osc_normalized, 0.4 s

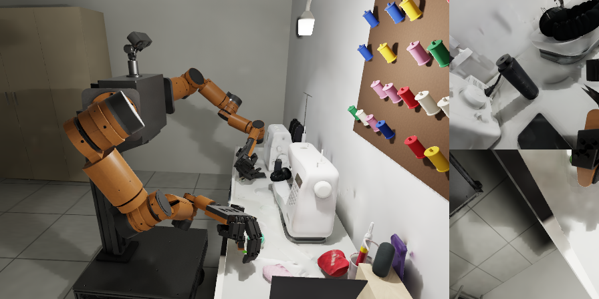R 439 -439 47, 7 -30 -95, -21 93 -31, 71, tips -96 -70 152, -117 -142 154, -94 -162 152, -38 -90 42, -19 -109 34. L 483 171 62, 67 4 -74, 5 -100 0, 10, tips -100 81 142, -94 109 138, -52 100 132, -37 91 42, -19 109 34. Camera 456 -1215 715, -10 93 -34, 99 10 0

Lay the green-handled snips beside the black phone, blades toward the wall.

[0.000, 0.000, 0.000, 0.000, 0.000, 0.000, 0.07, 0.000, 0.000, 0.000, 0.000, 0.000, 0.000, 0.000, 0.000, 0.000, 0.000, 0.000, 0.000, 0.000, 0.000, 0.000, 0.023, -0.002, -0.082, 0.000, 0.000, 0.000, 0.89, 0.000, 0.000, 0.000, 0.000, 0.000, 0.000, 0.000, 0.000, 0.000, 0.000, 0.000, 0.000, 0.000, 0.000, 0.000]
